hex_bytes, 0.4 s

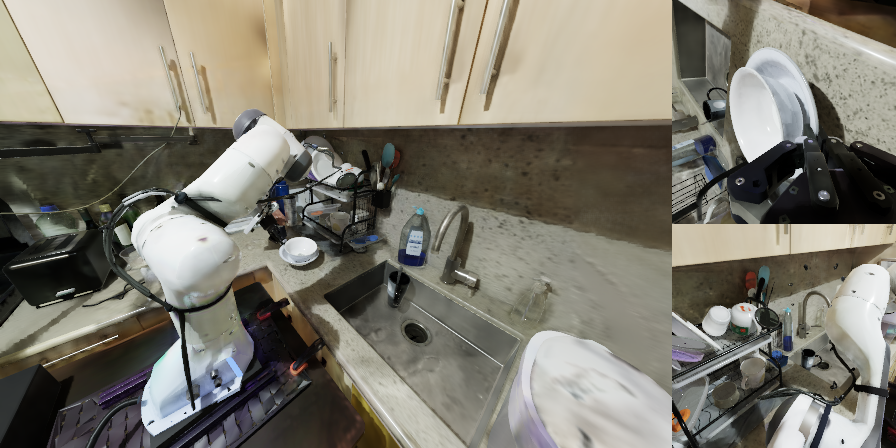R -237 490 814, 61 72 -33, -63 70 35, 7. Camera 561, 0 42 91, 100 -1 0

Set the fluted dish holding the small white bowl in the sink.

804801804800800800FFF
